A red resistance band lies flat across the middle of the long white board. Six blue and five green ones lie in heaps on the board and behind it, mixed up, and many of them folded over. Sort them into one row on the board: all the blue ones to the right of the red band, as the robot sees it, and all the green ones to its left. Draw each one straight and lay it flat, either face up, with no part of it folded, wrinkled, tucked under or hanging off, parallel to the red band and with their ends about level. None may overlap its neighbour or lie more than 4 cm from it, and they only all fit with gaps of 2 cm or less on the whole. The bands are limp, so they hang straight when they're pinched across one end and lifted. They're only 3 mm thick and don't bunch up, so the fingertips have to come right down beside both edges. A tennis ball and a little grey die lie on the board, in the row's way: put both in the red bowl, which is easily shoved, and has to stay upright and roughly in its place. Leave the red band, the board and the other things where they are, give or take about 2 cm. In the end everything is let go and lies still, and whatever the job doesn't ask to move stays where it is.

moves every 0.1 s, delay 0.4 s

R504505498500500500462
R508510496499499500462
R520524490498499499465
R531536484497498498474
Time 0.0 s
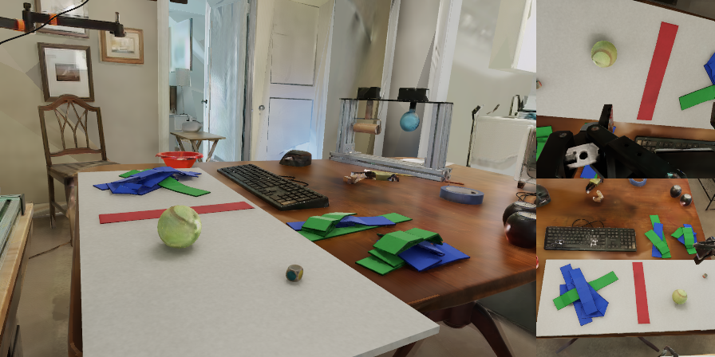C513 R462473383493598517436482574088e349400349

R544553477496496497484
R553564472495495497493
R559572469493495497500
R562575468492494497500
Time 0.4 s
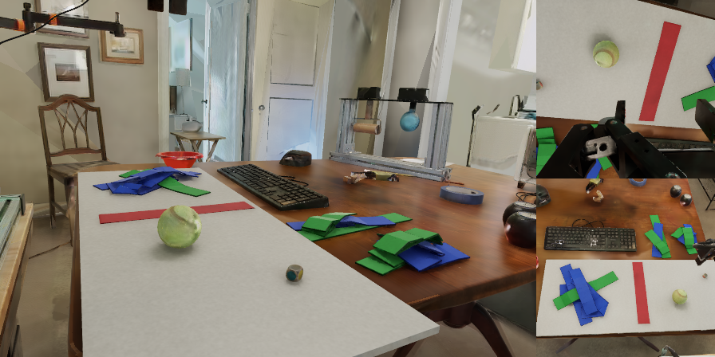C513 R464476382493598517436483575061e352399349

R564575468492494498500
R566574468492494498500
R567572469492494498500
R568572469492494498500
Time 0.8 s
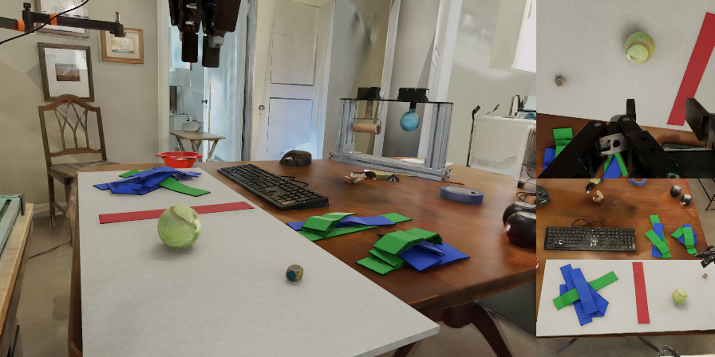C513 R478494375496599513433488573050e367394354

R561571473493495498500
R555570476493496498500
R542566481494496499500
R531563486496497499500
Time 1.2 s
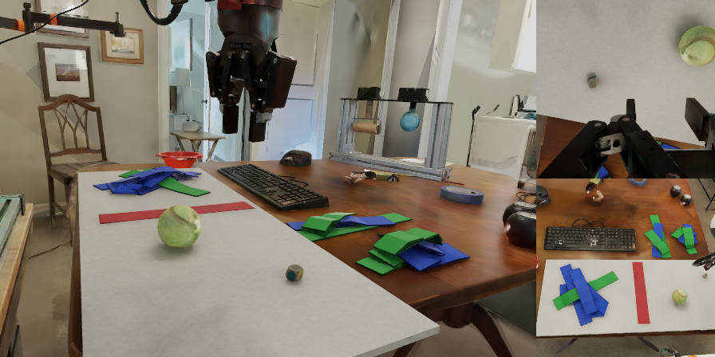C513 R494516366498600507429494571050e392392364

R521556492498498499500
R515551494
R512540496
R511532497
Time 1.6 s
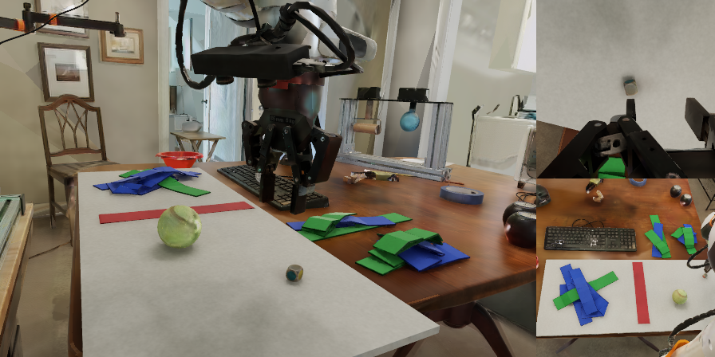C513 R507536360499600501427498569050e416398377

R511520498
R510511499500499497500
R510504499501499497500
R509500500501499497500
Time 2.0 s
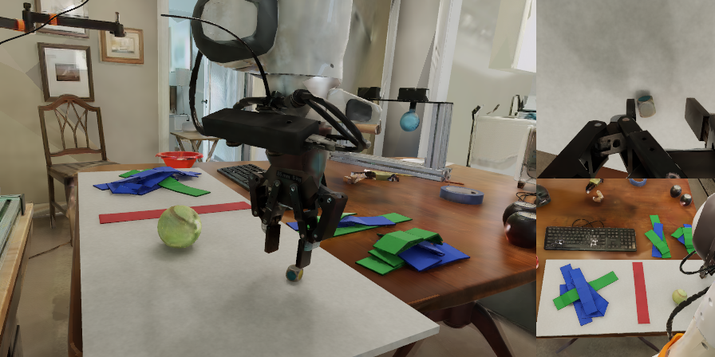C513 R509552359497600500427498568050e428406382

R508499500501500497500
R507499500
R506499500
R505499500
